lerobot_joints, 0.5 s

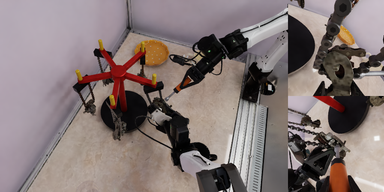R joints 37 81 57 -15 -14 53, 305 -122 184, 46 64 -62, 2 -71 -71, 24. L joints -51 116 58 43 0 -41, 349 -26 117, 61 -75 -27, -47 -61 63, 36. Camera 242 413 885, 23 -50 -83, -91 -41 0
{"right_j1.pos": 36.6, "right_j2.pos": 81.0, "right_j3.pos": 56.6, "right_j4.pos": -15.2, "right_j5.pos": -13.7, "right_j6.pos": 53.5, "right_grip.pos": 25, "left_j1.pos": -50.9, "left_j2.pos": 116.0, "left_j3.pos": 58.0, "left_j4.pos": 42.6, "left_j5.pos": -0.1, "left_j6.pos": -40.6, "left_grip.pos": 38}

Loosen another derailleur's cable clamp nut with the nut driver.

{"right_j1.pos": 36.8, "right_j2.pos": 82.8, "right_j3.pos": 56.6, "right_j4.pos": -13.6, "right_j5.pos": -13.7, "right_j6.pos": 74.5, "right_grip.pos": 0, "left_j1.pos": -50.9, "left_j2.pos": 116.0, "left_j3.pos": 58.0, "left_j4.pos": 42.6, "left_j5.pos": -0.2, "left_j6.pos": -40.6, "left_grip.pos": 1}
